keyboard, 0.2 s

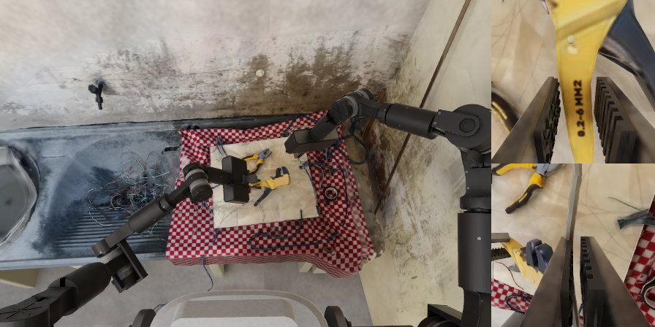R 151 1031 548, -28 96 7, 93 26 27, 5. L 16 1131 482, 65 74 16, 7 16 -99, 21. Camera 1285, -2 89 45, 100 2 0

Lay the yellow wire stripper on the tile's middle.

R> x4 L> d2 r6 w2 i4 l6 x21
